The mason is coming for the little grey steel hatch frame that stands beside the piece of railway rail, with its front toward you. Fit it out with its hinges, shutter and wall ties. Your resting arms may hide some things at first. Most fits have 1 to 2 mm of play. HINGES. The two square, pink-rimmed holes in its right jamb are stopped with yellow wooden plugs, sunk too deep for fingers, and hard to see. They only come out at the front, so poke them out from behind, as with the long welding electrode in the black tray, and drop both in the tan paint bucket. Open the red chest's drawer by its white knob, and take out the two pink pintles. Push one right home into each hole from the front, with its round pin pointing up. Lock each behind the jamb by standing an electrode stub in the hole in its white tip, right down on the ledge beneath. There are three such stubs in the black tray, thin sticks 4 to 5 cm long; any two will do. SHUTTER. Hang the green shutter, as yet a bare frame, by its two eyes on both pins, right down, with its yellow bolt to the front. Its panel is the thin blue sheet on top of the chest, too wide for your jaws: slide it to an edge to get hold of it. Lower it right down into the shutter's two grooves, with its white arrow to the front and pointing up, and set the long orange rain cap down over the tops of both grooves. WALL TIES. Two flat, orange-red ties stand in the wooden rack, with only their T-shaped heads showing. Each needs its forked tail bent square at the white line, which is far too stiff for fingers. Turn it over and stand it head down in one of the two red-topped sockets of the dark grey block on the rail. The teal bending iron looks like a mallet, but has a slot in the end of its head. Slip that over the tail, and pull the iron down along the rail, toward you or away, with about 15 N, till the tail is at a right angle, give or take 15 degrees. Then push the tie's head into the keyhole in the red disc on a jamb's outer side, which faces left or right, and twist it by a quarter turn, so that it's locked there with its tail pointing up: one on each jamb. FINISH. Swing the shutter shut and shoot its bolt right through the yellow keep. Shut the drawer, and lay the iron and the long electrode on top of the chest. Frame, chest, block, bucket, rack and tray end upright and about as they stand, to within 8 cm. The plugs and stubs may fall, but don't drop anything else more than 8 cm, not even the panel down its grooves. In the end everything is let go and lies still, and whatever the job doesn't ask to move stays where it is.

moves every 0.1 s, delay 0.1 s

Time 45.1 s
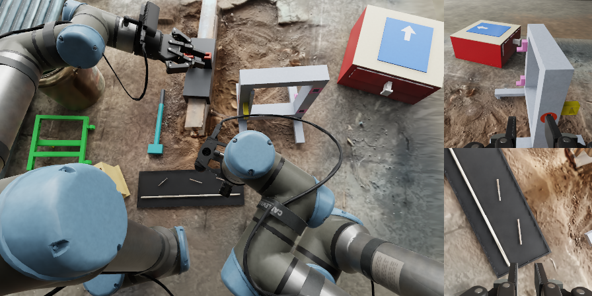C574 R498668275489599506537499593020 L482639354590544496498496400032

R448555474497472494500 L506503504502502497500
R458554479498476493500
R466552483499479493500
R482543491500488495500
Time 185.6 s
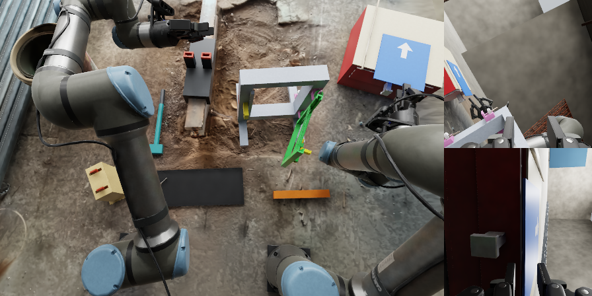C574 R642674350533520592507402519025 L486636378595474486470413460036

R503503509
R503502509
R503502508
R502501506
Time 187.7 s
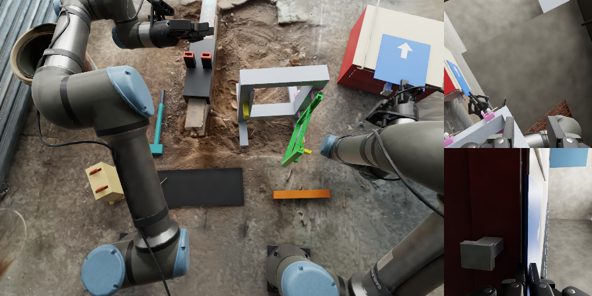C574 R644675355533521592507402520007 L486636378595474486470413460036

hold
hold
R500489499 L500501498506499502492
R500478498 L500502496512498503492
R500461497 L500502493525495506492
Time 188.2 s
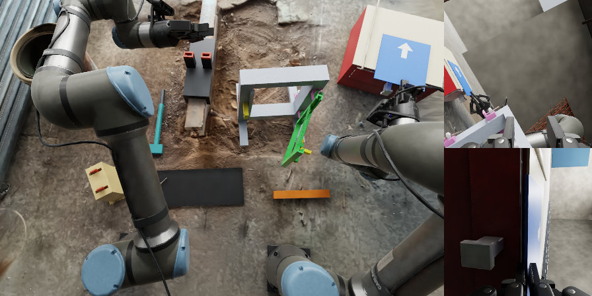C574 R644673355533522592507402521007 L486636378596475486471415456032

R500453497501500500494 L499501491534494507500
R496447502496498504495 L499501490541494509500
R492447507491495508500 L499501490543495509500
R486448512485493515500 L499502490544496509500
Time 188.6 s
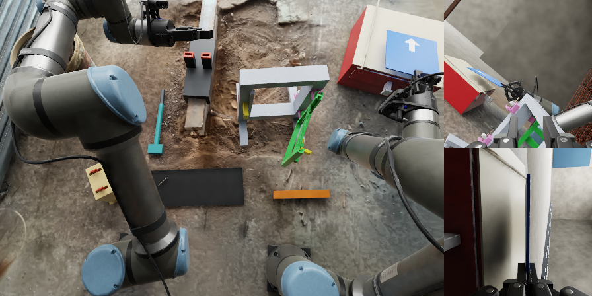C574 R643658355531526592509403524004 L486638374598491485482439423028

R483450515484492518496 L499501490544496508500
R476452517482493522496 L499501491544498508500
R473454517481494523496 L498500491544498508500
R469456515480496525496 L498500491544500509500
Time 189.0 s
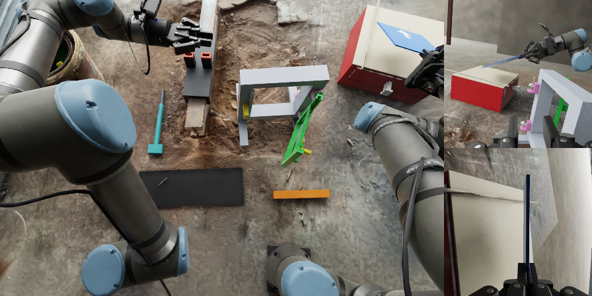C574 R636641360513551585528416547004 L486639371599510489490488401028

R466457513479497526496 L498500491544500509500
R461456509477499527496 L499500492544500509500
R457454507476500527496 L498499492544500509500
R451450502475501528496 L498498492544500509500
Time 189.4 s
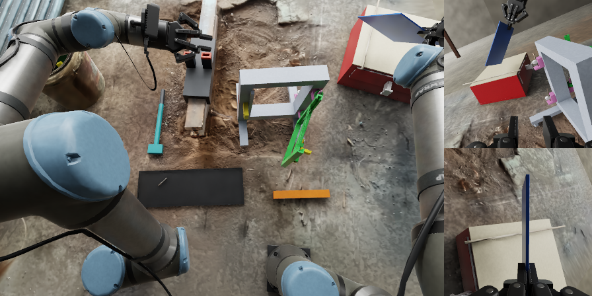C574 R623627364490574566550446568004 L486640368597525499488541410028

R448448499475502529496 L498498492544501510500
R444447493476503529496 L498497492544501510500
R443447491477504529496 L498496492543501510500
R441451486477506530496 L498495491543500510500
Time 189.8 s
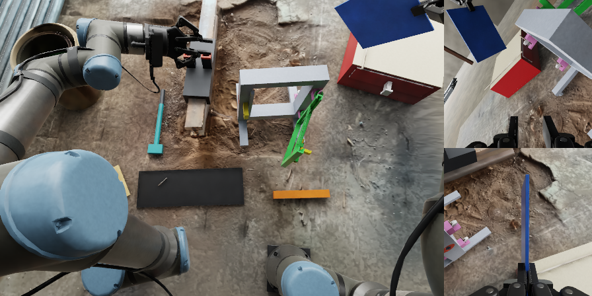C574 R604608362462583541563491577004 L485639365593534515479581445028

R441456483475508532496 L498495491543500511500
R440470477471509529496 L497493489544500511500
R439481473467508526496 L496493489544501512500
R437498467463505520496 L496492487543500512500
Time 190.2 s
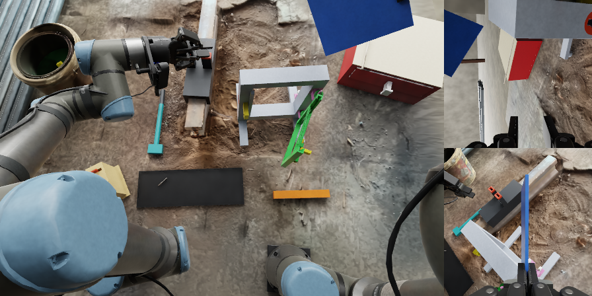C574 R583594354435574518564541564004 L485637362588533533466594495028

R437507464461502517496 L497491487543500512500
R437517462460501513496 L496492485542499512500
R437519463460501511496 L496491485542499513500
R440521465462502509496 L495491483542499514500
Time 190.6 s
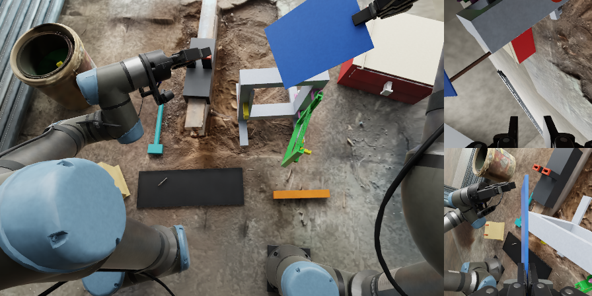C574 R560598341421560487554578531004 L484634357583524550452576544028

R443518468464502508496 L495491483543499514500
R458515477473502506496 L495491481542498514500
R469510483481501504496 L496491480542498514500
R485504492492501502496 L496491478542497515500
